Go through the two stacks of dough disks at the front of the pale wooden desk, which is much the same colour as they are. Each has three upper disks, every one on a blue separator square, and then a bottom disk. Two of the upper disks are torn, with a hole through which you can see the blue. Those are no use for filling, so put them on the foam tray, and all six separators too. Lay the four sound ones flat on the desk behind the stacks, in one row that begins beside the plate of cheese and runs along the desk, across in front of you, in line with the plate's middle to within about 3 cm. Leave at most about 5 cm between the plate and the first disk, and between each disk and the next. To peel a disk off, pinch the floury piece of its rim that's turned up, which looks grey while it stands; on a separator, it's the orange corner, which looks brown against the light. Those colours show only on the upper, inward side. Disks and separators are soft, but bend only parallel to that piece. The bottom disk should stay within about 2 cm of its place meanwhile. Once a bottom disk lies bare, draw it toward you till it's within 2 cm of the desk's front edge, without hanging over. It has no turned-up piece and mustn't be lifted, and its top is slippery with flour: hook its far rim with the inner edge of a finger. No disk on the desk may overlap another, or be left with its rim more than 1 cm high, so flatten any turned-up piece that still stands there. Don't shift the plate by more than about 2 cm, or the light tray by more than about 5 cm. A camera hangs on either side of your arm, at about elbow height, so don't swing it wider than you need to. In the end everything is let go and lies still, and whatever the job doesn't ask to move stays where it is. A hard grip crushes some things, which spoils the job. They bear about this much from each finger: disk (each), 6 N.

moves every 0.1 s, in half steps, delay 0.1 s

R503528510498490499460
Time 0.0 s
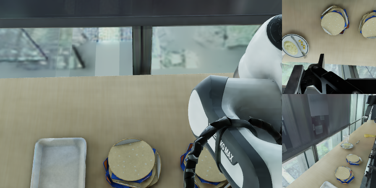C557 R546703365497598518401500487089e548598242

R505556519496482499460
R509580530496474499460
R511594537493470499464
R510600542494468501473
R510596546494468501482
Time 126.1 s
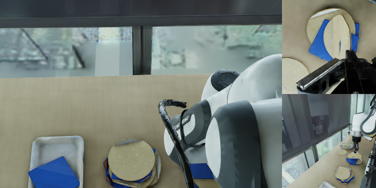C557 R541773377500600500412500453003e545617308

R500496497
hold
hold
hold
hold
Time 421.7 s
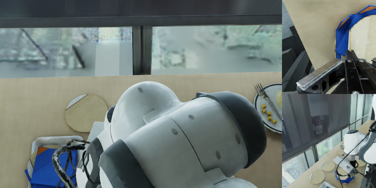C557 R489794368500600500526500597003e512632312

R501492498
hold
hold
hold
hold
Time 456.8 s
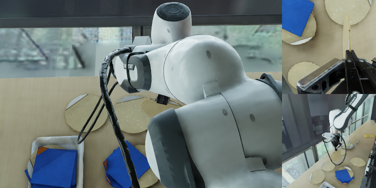C557 R515765413500600500525500597003e527631318

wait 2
R504502508
R507502513
R509504520
R511504524
R510504529
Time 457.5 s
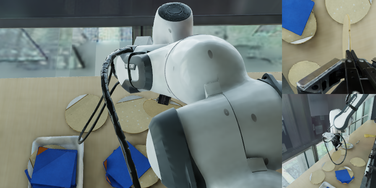C557 R516765413500600500526500597003e528630318

R511506532
R508508532
R506512528
R501514524
R498516522
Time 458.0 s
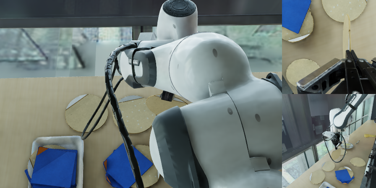C557 R518763415499600500526500597003e529630318

R498518522
R498518522
R498516519
R499512514
R500506510
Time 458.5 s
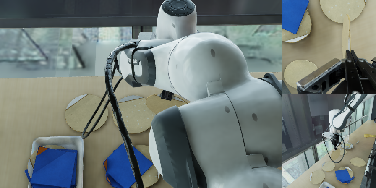C557 R517765417500600500525500597003e529632319

R499500504
R500496500
R500494497
R501494496
R499496494
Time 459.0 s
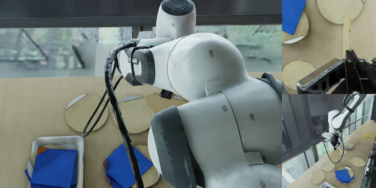C557 R517766418500600500525500597003e528634320

R499496494
R499496494
R499496494
R499496494
R499496494
R499496494
R499496494
R499496494
R501498496
R501498496
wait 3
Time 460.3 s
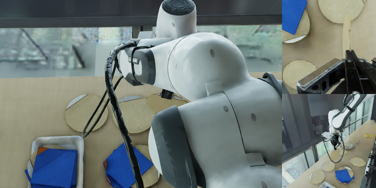C557 R517765418500600500526500597003e529633320

hold
R504502508
R509502515
R512502520
R514504524
R513504528
R512506533
R511508532
